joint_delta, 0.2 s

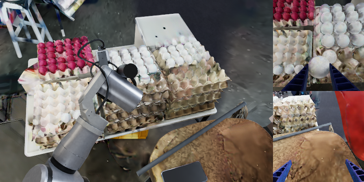R joints 42 -55 -7 -133 -23 2 -65, 334 -318 272, 92 26 -29, 26 -97 -3, 103. L joints -53 49 -16 -86 27 86 45, 598 362 345, 66 28 -70, 39 -92 0, 41. Camera 126 224 953, 60 2 -80, 12 -99 6

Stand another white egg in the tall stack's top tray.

L477483487528488497498493
